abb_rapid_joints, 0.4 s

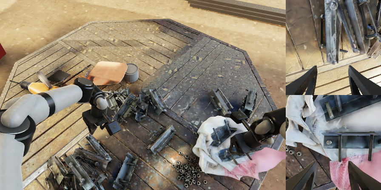R joints -49 81 -56 -102 72 57 -17, 366 -379 127, 13 17 -98, 28 -95 -13, 47. L joints -83 19 -98 -58 3 -19 -74, 465 147 124, -20 21 -96, -63 72 29, 46. Camera 6 -22 879, 64 -2 -77, -3 -100 0
T_ROB_R: MoveAbsJ [-49.3,81.4,-56.1,-102.2,71.6,56.7,-16.6], vmax, fine, tool0;
T_ROB_R: g_MoveTo 47.3;
T_ROB_L: MoveAbsJ [-83.1,19.4,-97.7,-58.2,3.2,-19.1,-73.7], vmax, fine, tool0;
T_ROB_L: g_MoveTo 45.6;

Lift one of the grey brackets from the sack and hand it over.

T_ROB_R: MoveAbsJ [-44.9,76.8,-55.7,-98.2,69.8,53.8,-14.8], vmax, fine, tool0;
T_ROB_R: g_MoveTo 47.8;
T_ROB_L: MoveAbsJ [-78.3,18.8,-99.6,-57.1,-0.5,-18.2,-68.8], vmax, fine, tool0;
T_ROB_L: g_MoveTo 46.4;
